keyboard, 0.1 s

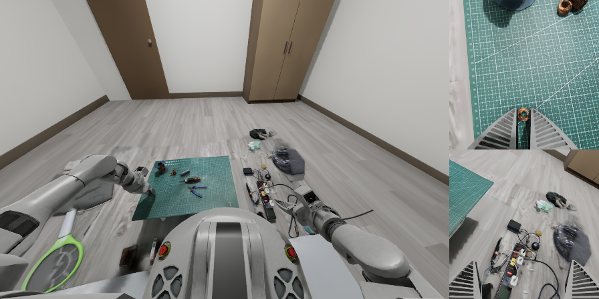R 296 513 292, 2 63 78, 86 -40 31, 119. L -439 735 409, 1 97 24, 100 0 -3, 15. Base. Camera 756, 1 66 75, 100 -2 0

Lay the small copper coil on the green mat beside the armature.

L> x4
